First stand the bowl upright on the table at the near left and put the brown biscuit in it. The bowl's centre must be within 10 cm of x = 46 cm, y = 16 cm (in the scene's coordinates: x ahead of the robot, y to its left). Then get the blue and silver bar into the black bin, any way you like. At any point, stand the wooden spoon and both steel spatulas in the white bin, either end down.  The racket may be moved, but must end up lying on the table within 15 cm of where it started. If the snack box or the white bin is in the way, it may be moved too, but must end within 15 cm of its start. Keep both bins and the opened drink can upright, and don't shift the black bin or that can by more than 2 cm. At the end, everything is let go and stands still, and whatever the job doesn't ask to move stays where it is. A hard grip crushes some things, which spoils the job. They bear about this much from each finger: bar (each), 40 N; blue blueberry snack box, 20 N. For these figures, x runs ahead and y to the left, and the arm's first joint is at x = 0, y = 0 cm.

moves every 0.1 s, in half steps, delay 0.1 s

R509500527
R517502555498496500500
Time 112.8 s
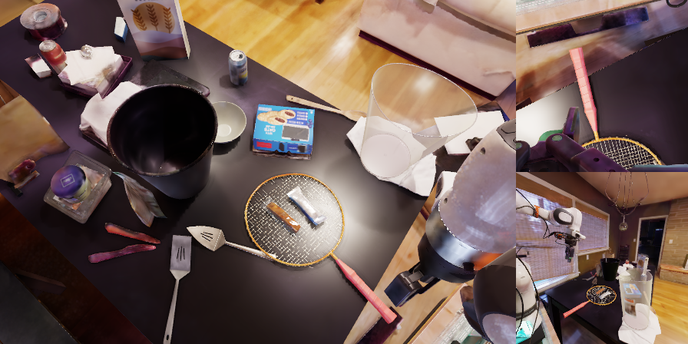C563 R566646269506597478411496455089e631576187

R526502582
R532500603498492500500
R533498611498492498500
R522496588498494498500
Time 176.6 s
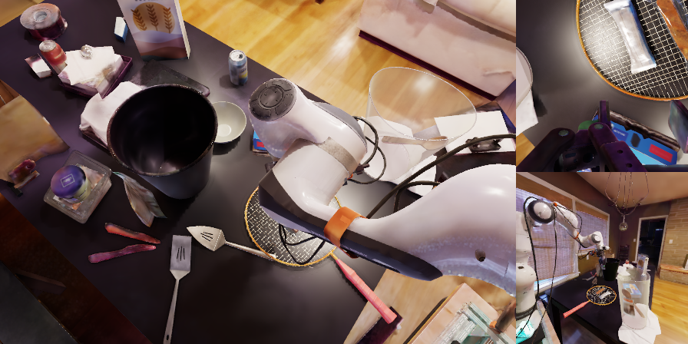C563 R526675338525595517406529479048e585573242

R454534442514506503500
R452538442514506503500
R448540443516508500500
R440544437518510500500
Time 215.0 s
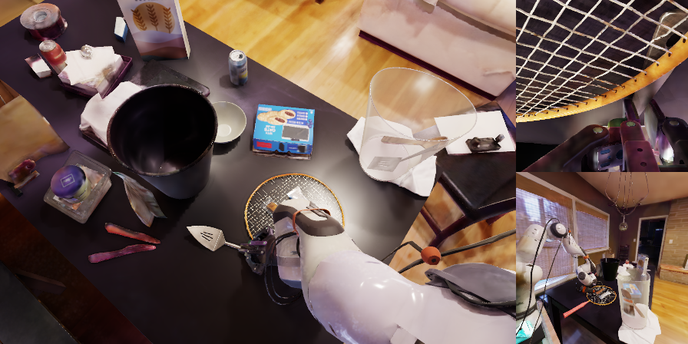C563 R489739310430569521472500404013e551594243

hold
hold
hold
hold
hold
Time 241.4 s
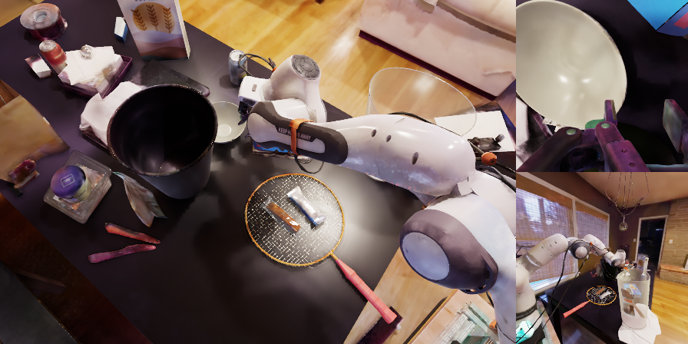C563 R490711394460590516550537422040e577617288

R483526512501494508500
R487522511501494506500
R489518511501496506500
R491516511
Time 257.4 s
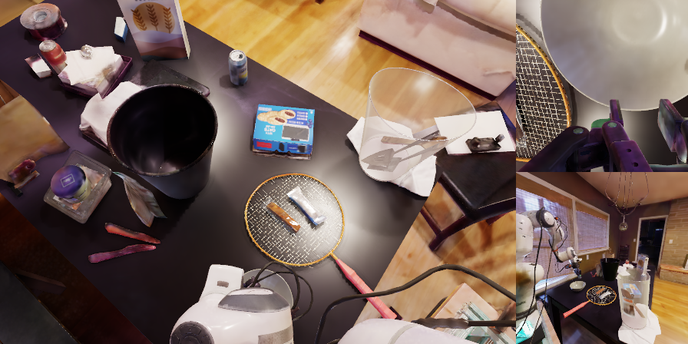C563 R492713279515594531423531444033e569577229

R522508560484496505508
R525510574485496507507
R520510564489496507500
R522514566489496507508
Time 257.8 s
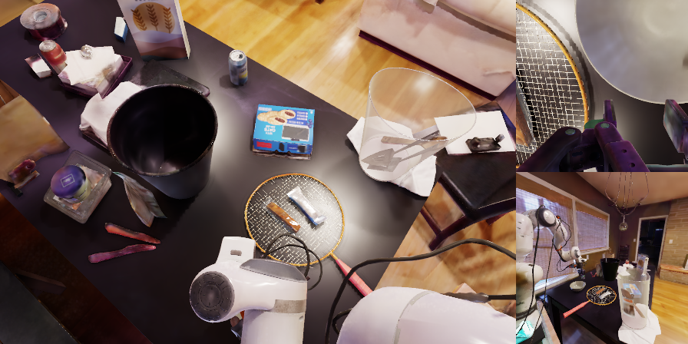C563 R497712288514596524424526440041e571576232

R524520566489496507508
R529526574489496507507
R522526564493496507500
R523528568493496507506
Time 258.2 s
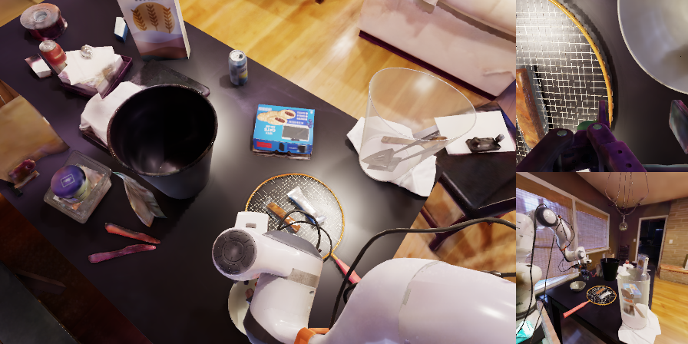C563 R503713298512598517424520438049e573576236

R523530572491496507506
R528532580489496507505
R517528571493496507500
R515526577493496507500
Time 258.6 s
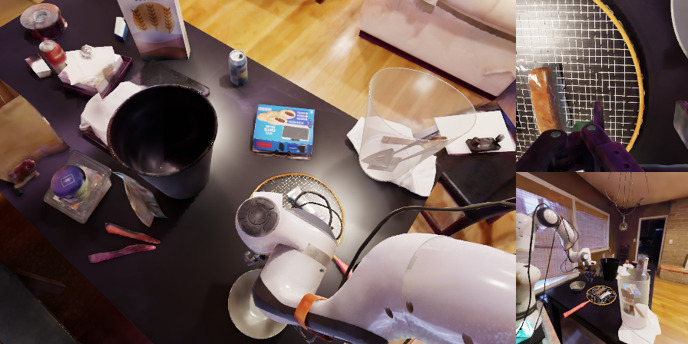C563 R510716307509599511425514436056e574577241

R514524579493496509500
R518524587493496509500
R511522575495496507500
R509522571495496507500
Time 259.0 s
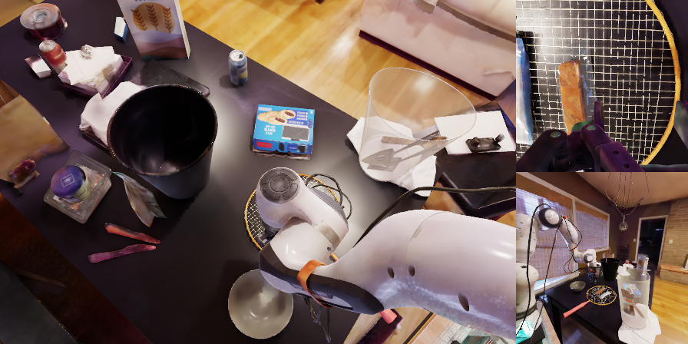C563 R516717316506600506425508434056e575578245

R504522564495496507500
R504520560495498507500
R503520556496498504500
R501518548
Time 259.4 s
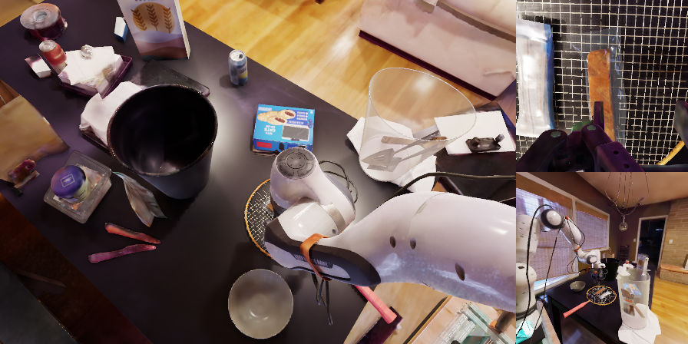C563 R520718324503600503426504433056e575579249

R493516535
R491516529496500502500
R491516527
R495514529
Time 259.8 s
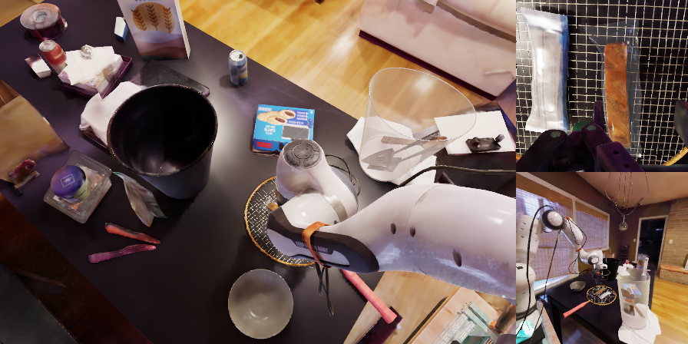C563 R521718328501600502427502432056e575580252

R497514532
R497514530496500500500
R497516528
R492516525
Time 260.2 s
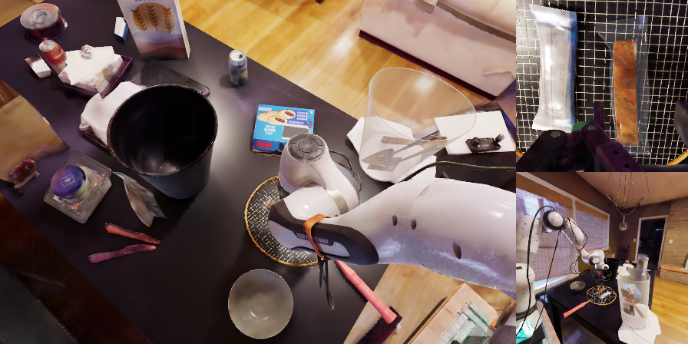C563 R523718330501600501427501432056e576581253

R490516521
R488514517
R487514513
R487514513
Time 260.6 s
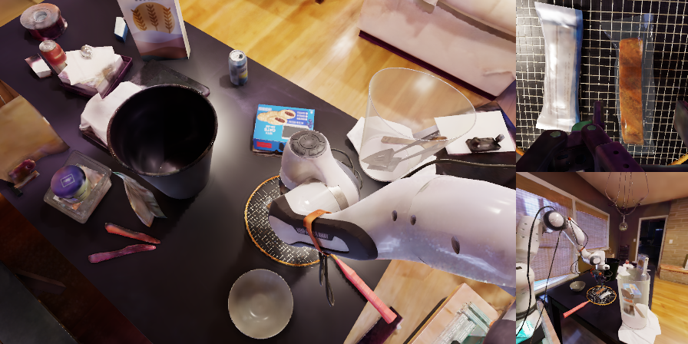C563 R523719331500600500427500432056e575582254

R489512513
R493510511
R497506506
hold
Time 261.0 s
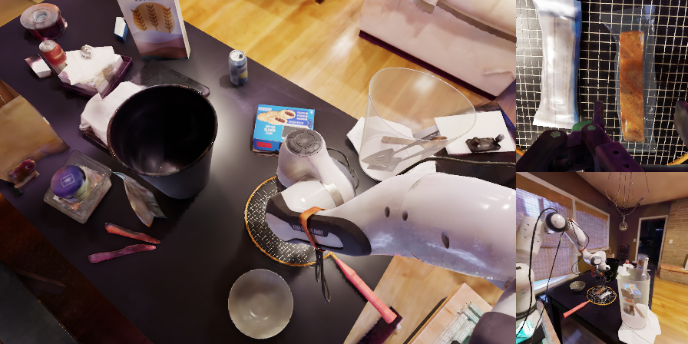C563 R522720333501600500427500432056e574583256

hold
R502496498
R502496496
R502496496
R502496496
R502496496
R502496496
R502496496
R502496496
R502496496
R502496496
R502498496
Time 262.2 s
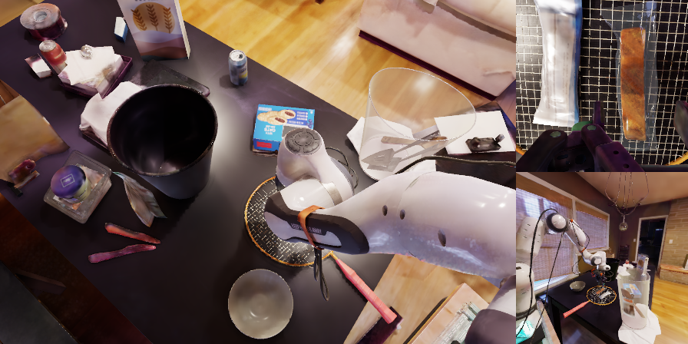C563 R522721333501600500427500432056e574583256

R502500496
R502500498
hold
hold
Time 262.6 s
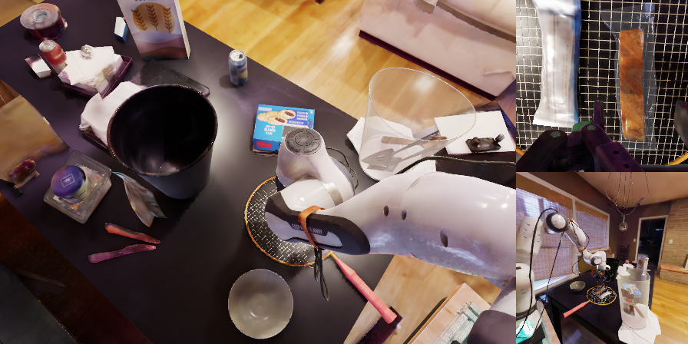C563 R522720333501600499426500432056e574583256

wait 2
R498520500500494500500
R496540500500490500500
R492560503500488502500
R491570509502488502500
R491572515502488502500
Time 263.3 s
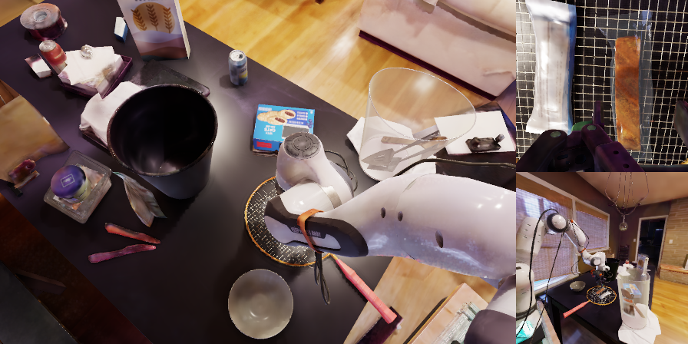C563 R522723331501600498428500431056e573584256

R492566517502490502500
R492556519502492504500
R490546521502494504500
R488538523502494504500
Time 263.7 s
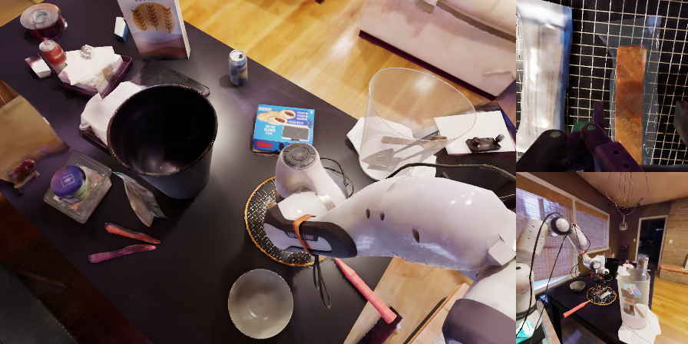C563 R522731330502600498430500429056e571587259

R488534523502494504500
R486534523504494504500
R488534523504496504500
R488534521502496504500
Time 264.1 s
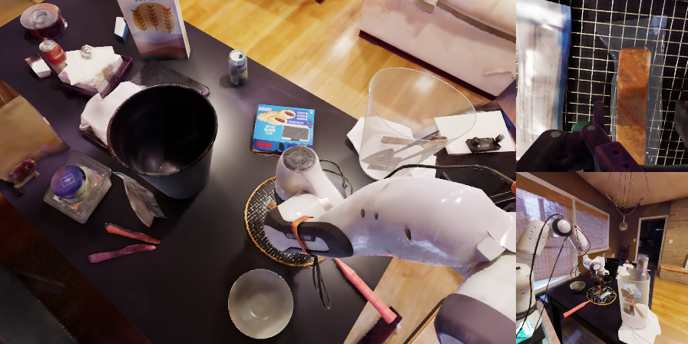C563 R522734330501600499430500428056e570589261

R488528521
R488522521
R488518523502496502500
R488516523502494504500
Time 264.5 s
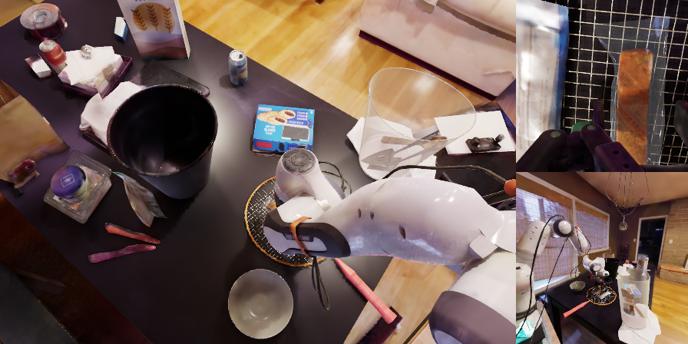C563 R522736330501600498430500428056e569590261

R490516521502494502460
R490516521502496502460
R492516519502496502460
R493514515502498502460
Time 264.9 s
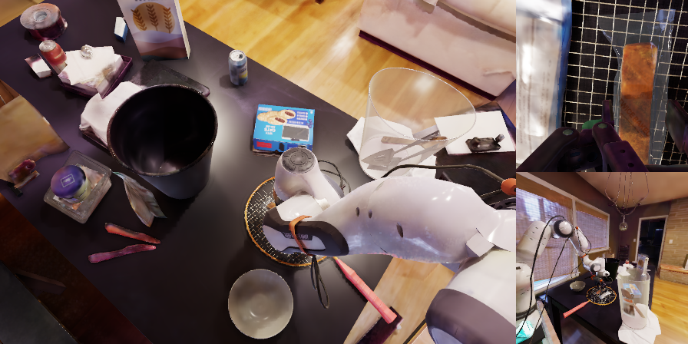C563 R521736332501600499431500428039e569591262

R495508509502498502467
R498502502500500500475
R500502500500500500475
R500502498500500500475
